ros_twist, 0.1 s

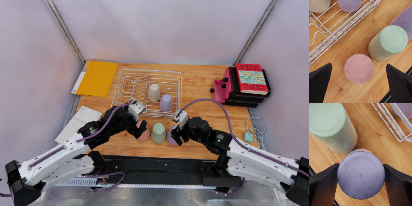R 168 -89 120, 51 63 -59, 78 -63 0, 67. L 189 98 182, 56 -62 -55, -74 -67 0, 85. Camera -115 11 862, 52 2 -86, 2 -100 -1

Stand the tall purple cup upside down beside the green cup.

right_twist: {linear: {x: 0.000, y: 0.000, z: 0.000}, angular: {x: 0.00, y: 0.00, z: 0.00}}
right_gripper: {position: 0.045}
left_twist: {linear: {x: 0.000, y: 0.000, z: 0.000}, angular: {x: 0.00, y: 0.00, z: 0.00}}
left_gripper: {position: 0.085}
